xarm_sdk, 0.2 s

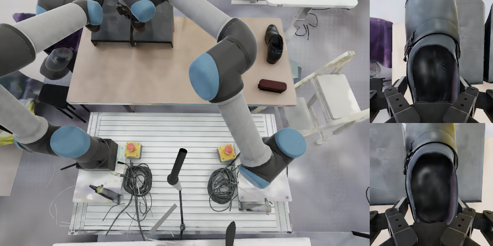R 610 213 213, 35 -1 -94, -4 -100 -1, 72. L 626 445 209, 36 -3 -93, -5 -100 1, 76. Camera -188 -8 935, 34 -1 -94, 0 -100 1
right.set_servo_cartesian([609.7, 212.5, 212.9, -179.5, -20.7, -2.8])
right.set_gripper_position(721)
left.set_servo_cartesian([626.4, 445.4, 208.5, 179.6, -21.2, -3.0])
left.set_gripper_position(759)

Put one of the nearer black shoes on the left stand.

right.set_servo_cartesian([627.0, 213.8, 160.0, -179.3, -20.5, -3.2])
right.set_gripper_position(326)
left.set_servo_cartesian([643.6, 445.6, 156.4, 179.6, -21.0, -3.0])
left.set_gripper_position(360)
